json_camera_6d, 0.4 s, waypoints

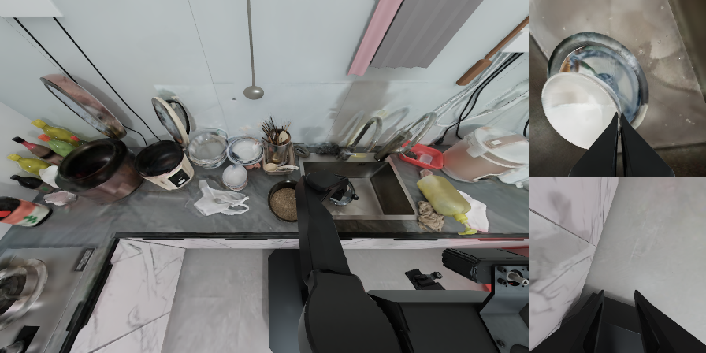R 877 602 886, 35 35 87, 34 81 -47, 43. L 428 108 904, 25 35 90, -47 86 -21, 3. Base. Camera 756, -1 -50 -87
{"right": {"position": [0.877, 0.602, 0.886], "rotation": [0.872, -0.460, -0.168, 0.340, 0.815, -0.470], "gripper": 0.043}, "left": {"position": [0.428, 0.108, 0.904], "rotation": [0.846, 0.372, -0.382, -0.470, 0.858, -0.206], "gripper": 0.003}, "base": [0.000, 0.000, 0.000]}

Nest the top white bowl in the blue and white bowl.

{"right": {"position": [0.877, 0.602, 0.886], "rotation": [0.872, -0.462, -0.161, 0.342, 0.811, -0.475], "gripper": 0.044}, "left": {"position": [0.426, 0.117, 0.916], "rotation": [0.852, 0.362, -0.379, -0.458, 0.865, -0.206], "gripper": 0.000}, "base": [0.000, 0.000, 0.000]}
